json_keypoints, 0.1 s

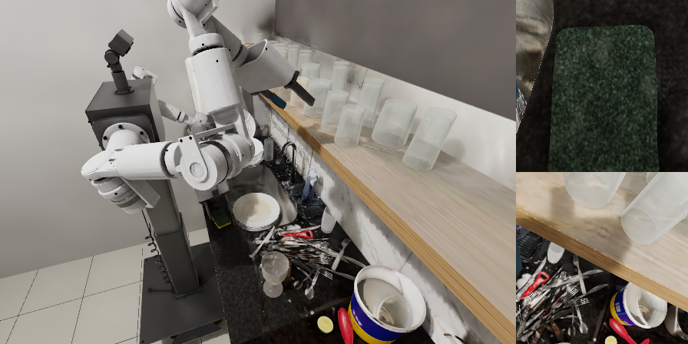R 461 -389 857, 77 2 -64, 33 -87 37, 94. L 264 -98 215, 14 -52 -84, -97 -25 0, 94. Camera 180 -932 1083, 25 76 -60, 95 -31 0
{"right": {"points": [368.2, -391.8, 933.3, 442.0, -339.7, 835.9, 479.5, -438.8, 878.2]}, "left": {"points": [248.0, -35.8, 316.2, 209.1, -112.5, 214.9, 319.5, -83.9, 215.1]}}

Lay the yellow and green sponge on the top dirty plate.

{"right": {"points": [368.1, -391.9, 933.3, 441.9, -340.0, 835.9, 479.4, -439.0, 878.2]}, "left": {"points": [245.9, -32.8, 291.8, 206.4, -108.7, 190.2, 316.8, -80.5, 190.1]}}
